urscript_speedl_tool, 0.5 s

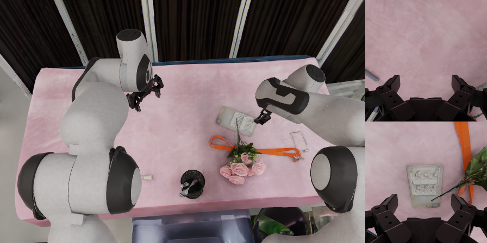R 299 1027 589, -28 95 13, -44 -1 -90, 85. L -140 942 586, 5 100 -7, 75 1 66, 85. Camera 1158, -1 88 47, 100 1 0

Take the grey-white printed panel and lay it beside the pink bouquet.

speedl(in_tool([0.000, 0.000, 0.000, 0.00, 0.00, 0.00]), a=5) # right
rq_move(0) # right
speedl(in_tool([0.000, 0.000, -0.001, 0.00, 0.00, 0.00]), a=5) # left
rq_move(0) # left
